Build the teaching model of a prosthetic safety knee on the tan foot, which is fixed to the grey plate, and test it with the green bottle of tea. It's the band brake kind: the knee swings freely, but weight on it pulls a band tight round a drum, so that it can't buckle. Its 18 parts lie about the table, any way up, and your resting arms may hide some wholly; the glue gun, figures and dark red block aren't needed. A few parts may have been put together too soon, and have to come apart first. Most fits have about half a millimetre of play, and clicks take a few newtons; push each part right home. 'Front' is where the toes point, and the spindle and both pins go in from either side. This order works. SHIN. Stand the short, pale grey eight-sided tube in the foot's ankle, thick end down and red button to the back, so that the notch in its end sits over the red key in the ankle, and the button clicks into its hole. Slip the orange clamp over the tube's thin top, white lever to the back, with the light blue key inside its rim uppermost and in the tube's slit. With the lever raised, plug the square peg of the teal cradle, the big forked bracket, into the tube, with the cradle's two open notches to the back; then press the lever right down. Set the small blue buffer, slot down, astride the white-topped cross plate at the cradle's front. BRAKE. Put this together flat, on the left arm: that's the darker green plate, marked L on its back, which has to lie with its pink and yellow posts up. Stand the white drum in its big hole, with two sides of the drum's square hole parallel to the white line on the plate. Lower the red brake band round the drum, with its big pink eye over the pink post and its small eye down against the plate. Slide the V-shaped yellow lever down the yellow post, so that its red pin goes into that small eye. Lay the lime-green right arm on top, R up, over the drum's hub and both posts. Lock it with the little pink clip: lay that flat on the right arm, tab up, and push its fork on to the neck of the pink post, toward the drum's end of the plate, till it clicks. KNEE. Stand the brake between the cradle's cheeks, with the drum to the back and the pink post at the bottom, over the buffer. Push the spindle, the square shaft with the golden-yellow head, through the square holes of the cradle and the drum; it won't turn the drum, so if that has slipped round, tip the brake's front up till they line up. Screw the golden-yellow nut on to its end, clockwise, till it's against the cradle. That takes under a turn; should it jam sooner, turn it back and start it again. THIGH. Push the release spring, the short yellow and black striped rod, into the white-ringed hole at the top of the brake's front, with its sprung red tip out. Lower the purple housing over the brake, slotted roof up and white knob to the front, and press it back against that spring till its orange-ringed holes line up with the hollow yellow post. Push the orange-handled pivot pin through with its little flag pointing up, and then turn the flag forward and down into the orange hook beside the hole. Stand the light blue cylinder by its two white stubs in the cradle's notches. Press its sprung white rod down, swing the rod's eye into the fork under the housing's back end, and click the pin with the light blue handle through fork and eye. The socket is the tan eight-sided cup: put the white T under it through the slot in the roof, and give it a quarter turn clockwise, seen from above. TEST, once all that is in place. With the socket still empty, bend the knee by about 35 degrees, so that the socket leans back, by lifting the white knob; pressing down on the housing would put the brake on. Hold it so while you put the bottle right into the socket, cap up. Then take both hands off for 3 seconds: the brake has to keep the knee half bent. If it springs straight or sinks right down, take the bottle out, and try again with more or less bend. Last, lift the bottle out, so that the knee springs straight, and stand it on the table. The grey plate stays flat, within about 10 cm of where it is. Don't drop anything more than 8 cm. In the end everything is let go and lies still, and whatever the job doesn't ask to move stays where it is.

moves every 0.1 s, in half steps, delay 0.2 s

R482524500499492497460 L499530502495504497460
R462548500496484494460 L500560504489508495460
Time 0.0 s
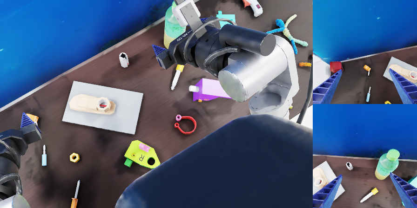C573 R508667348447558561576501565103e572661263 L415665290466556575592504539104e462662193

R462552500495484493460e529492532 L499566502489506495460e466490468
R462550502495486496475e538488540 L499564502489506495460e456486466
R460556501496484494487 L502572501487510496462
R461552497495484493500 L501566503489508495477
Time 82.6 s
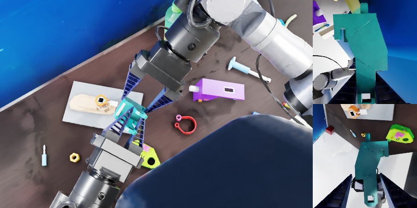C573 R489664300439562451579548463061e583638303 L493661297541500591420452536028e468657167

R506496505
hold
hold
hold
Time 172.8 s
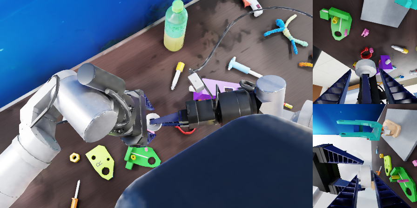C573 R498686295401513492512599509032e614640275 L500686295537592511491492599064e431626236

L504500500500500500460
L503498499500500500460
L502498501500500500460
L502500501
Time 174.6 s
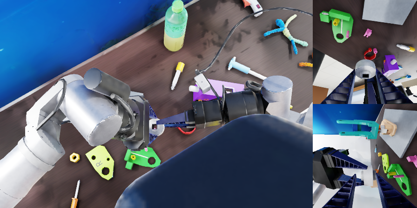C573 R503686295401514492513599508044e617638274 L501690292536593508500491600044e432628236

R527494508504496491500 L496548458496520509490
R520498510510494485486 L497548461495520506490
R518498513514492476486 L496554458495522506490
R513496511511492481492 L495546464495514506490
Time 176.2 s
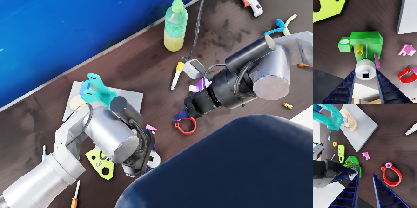C573 R515697302437577490562558552031e611603306 L499714275525597493528499596044e436636232

R500508500506496492500
R502510501507496490500
R500510500508496488500
R501510503508494488500
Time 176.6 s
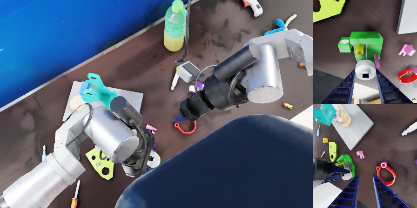C573 R515700302445583492565549558031e608604309 L499714275525597493528499596044e437636232

R499510502508494488500
R501506503505498494500
hold
hold
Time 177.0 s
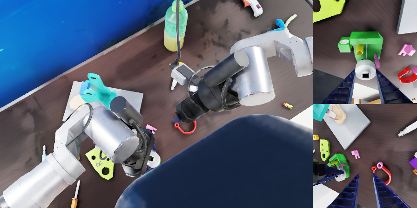C573 R515702303452587495567541563031e605607310 L499714275525597493528499596044e437636232

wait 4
L498500499502500510490
L498500499506500520490
L504498497507504523490
L502498496507504523490
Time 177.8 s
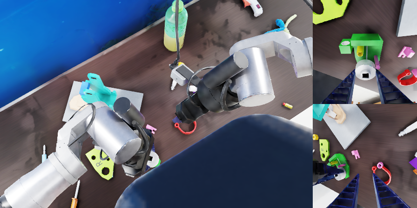C573 R515702303452587495567540563031e605607310 L498714275522597494527500596044e437636233

L501498498502502514490
hold
hold
hold
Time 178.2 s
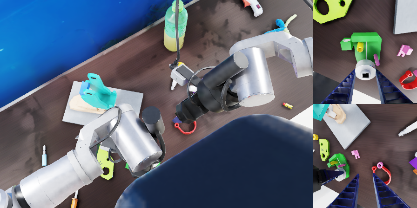C573 R515702303452587495567540563031e605607310 L499714275508600497528500596044e441635237

hold
L499500497500502500490
L499502497500504500490
L499504497
L498506499
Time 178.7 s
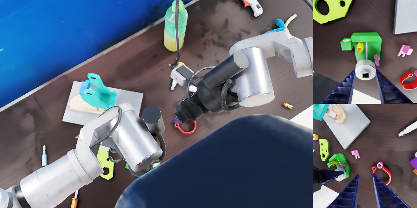C573 R515702303452587495567540563031e605607310 L499714275508600497529501596044e441635237

L500508500
L500510500
L500510500
L501510498
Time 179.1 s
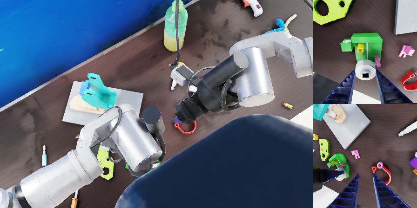C573 R515702303452587495567540563031e605607310 L498715275507600497530501596044e441635237

L501508498
L501508498
L502506501
L502504501
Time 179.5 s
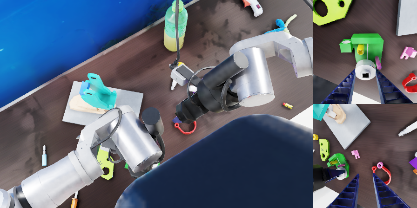C573 R515702303452587495567540563031e605607310 L498716275507600497530501596044e441636237

hold
hold
L502502501500502500514
L502502501500500500509
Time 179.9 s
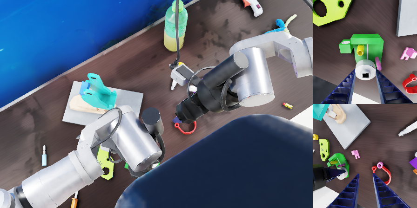C573 R515702303452587495567540563031e605607310 L498717275507600497530501596044e441636237

L500500500500500500508
hold
hold
hold
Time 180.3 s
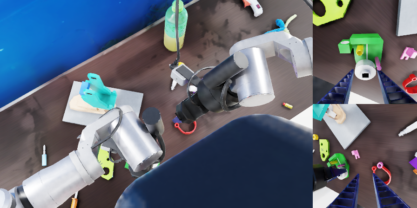C573 R515702303452587495567540563031e605607310 L498717275507600497530501595053e441636237

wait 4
L497478501
L495454502499500497500
L486444507496502489500
L480446506494504484500
R503502504507494486500 L461458497490506480474
R508506506515490474500 L451468486486508473474
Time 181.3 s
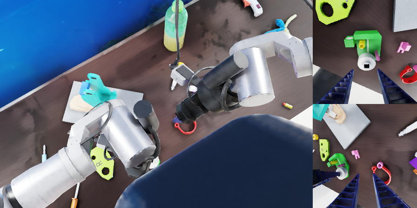C573 R515702303452587495567540563031e604607311 L497709274513599494532502595053e437633236

R501502507517486473500 L440482478483504470484
R506504505516488470500 L439488471483504470500e465504452
R503504508516488470500 L435492469483504470500e475506459
R503508508517488473500 L436490467483506470500
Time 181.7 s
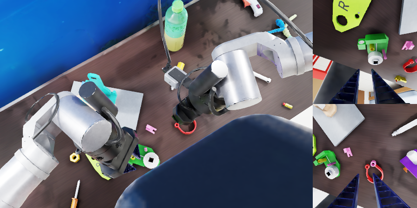C573 R518704304469595501568522570031e597610313 L488703270531593482540504592027e429630230

R502520510513492482500 L439492471484504473500
R500528504506494487500 L449494476486502478500
R502528505505496489500 L459496480488502483500
R498516504504498495500 L476496491494500490500
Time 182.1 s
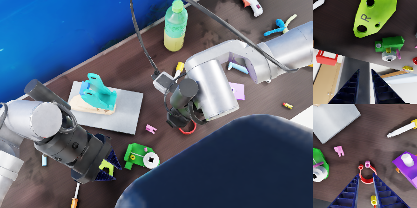C573 R519707306484598509565504576031e586614316 L476701263549582470546505589027e425630225

R499506502 L481496493495500493500e494484508
L480494490495502491500e493482510
L474500490495502493500
L480498490495502493500
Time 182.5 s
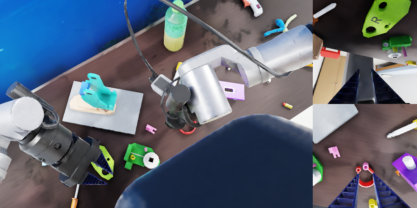C573 R519709306487598511565500576031e583616316 L472699261555576465548505587027e425629225

L487498494495500496500
L489498495495500496500
L492498494496502494500e498484513
L489498495498502495500e496482513
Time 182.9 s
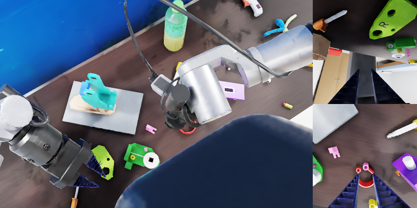C573 R519710306487598511565500576031e583616316 L468699259558572463549505587027e425628226

L482500496498502499500
L490500497
hold
hold
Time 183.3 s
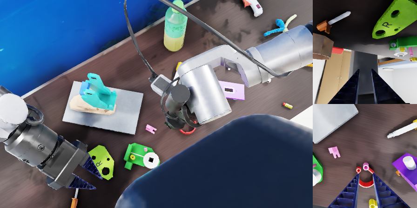C573 R519710306487598511565500576031e583616316 L466699258560570461551505586027e425626228

hold
R499512502
R497524501
R497526501
R498516499
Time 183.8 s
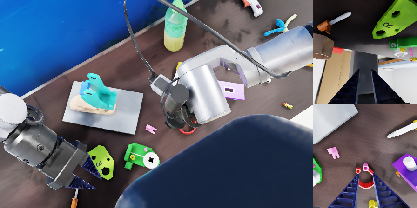C573 R518711307487598511565500576031e583617316 L466699258560570461551505586027e425626228

R499512502
R497514501
R497514501
R497512501
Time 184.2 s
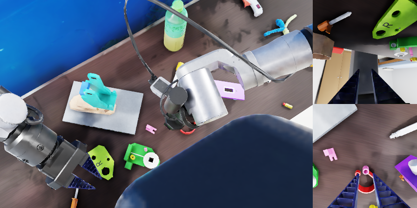C573 R518714307487599511565500576031e582619315 L466699258560570460551505586027e425626228

R497512501
R497512501
R497510501
R497506501500500500469
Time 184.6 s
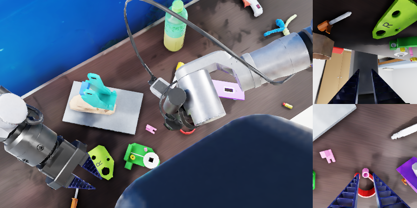C573 R518717307487599511565500576031e582620315 L466699258560570460551505586027e425626228

R498502499500500500469
R498500499499500502482
R500500500500500500487
R500500500500500500487
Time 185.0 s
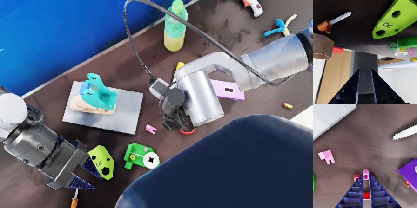C573 R518718307487599511565500576014e581621315 L466699258560570460551505586027e425626228

R500500500500500500487
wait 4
R497478496
R494454495500502500490
R474448481499510502490
R459458465499518502490
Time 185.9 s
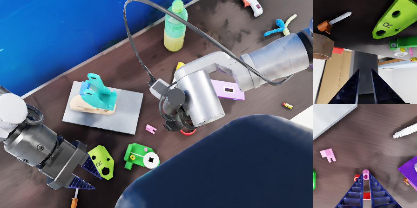C573 R518716306488599511565500576014e581620315 L466699258560570460551505586027e425626228

R465474466499512502490
R464480465502512501490
R456482457501520498490
R444480446499520502490
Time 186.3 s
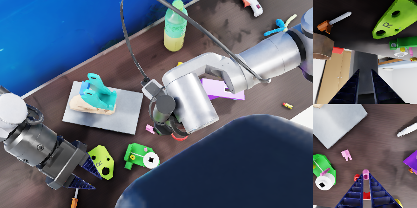C573 R512709301488599511571501570014e576620316 L466699258560570460551505586027e425626228

R467486471499512502490e466524488
R470490475502510501490e467524486
R468490469500516500490
R464488463499514502490
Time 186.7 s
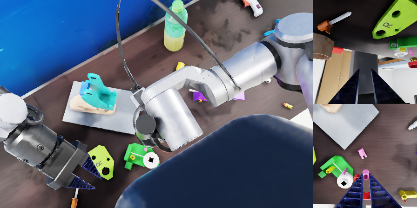C573 R504706293490599513580500559014e565625314 L466699258560570460551505586027e425626228

R474490476500512500490
R478494481500508500490
R484502488
R487508489500504500490e478490500
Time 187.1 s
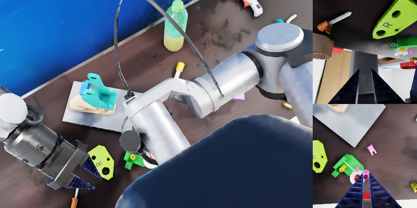C573 R498704286491599514586500552014e558629311 L466699258560570460551505586027e425626228

R490508493502504501490e479486503
R492506494502504501490
R493508492
R491508491
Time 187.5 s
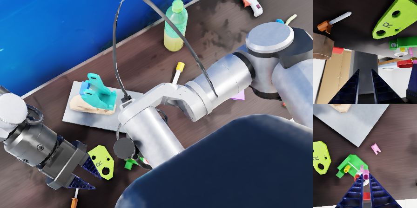C573 R496705285492599515587500549014e554628311 L466699258560570460551505586027e425626228

R493508492500504500490
R495506493e487492500
R497504496e489490504
hold
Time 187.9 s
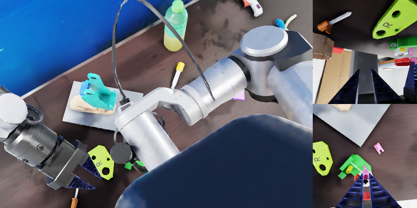C573 R494707283492599515588500547014e552629310 L466699258560570460551505586027e425626228

hold
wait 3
R500500500499500497490
R500502500
R497504501
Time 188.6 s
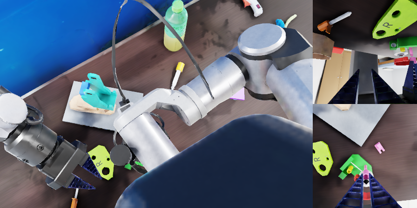C573 R494707283492598515588500547014e551628310 L466699258560570460551505586027e425626228

R498506499
R498508499
R501510498
R501510498e495494502
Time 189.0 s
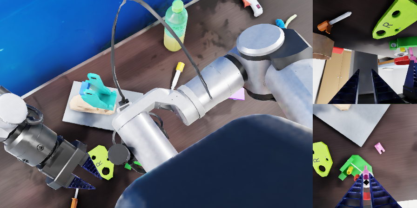C573 R494708283493599515589500546014e551627310 L466699258560570460551505586027e425626228

R501510498e495494502
R502508501
R502508501
R499508502
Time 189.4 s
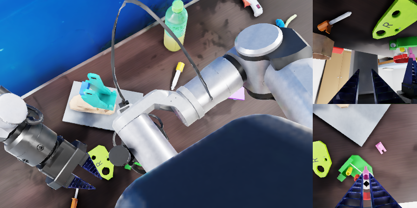C573 R494709283493599515588500547014e550627310 L466699258560570460551505586027e425626228

R500510500
R500510500
R501508498
R501508498
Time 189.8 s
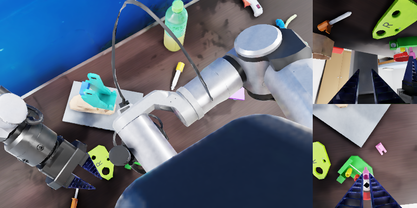C573 R494710283493599515589500546014e550628310 L466699258560570460551505586027e425626228

R501510498
R501510498
R501512498
R501512498
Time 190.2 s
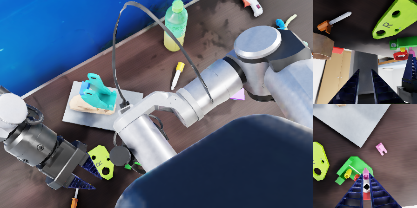C573 R494712283493599515589500546014e550628309 L466699258560570460551505586027e425626228

R501512498
R500512500
R500510500
R501508498
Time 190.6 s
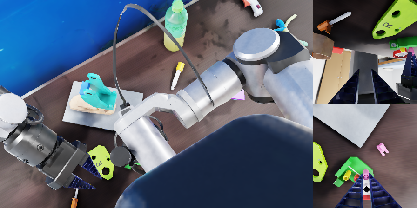C573 R494714283493599515589500546014e550629309 L466699258560570460551505586027e425626228

R501508498
R501508498
R501506498
hold
